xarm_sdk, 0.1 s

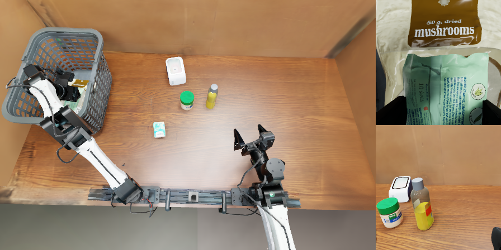R 241 -196 198, 97 26 -4, 25 -96 -12, 98. L 442 590 87, 39 1 -92, -10 -99 -6, 62. Camera -41 38 943, 37 0 -93, 2 -100 1
right.set_servo_cartesian([240.9, -195.7, 198.4, -109.0, -83.0, -56.2])
right.set_gripper_position(850)
left.set_servo_cartesian([442.4, 590.0, 87.2, -176.5, -22.6, -7.1])
left.set_gripper_position(536)

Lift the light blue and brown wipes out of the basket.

right.set_servo_cartesian([240.9, -195.7, 198.5, -108.5, -83.0, -56.8])
left.set_servo_cartesian([439.6, 588.0, 124.3, -177.1, -25.2, -4.0])
left.set_gripper_position(483)
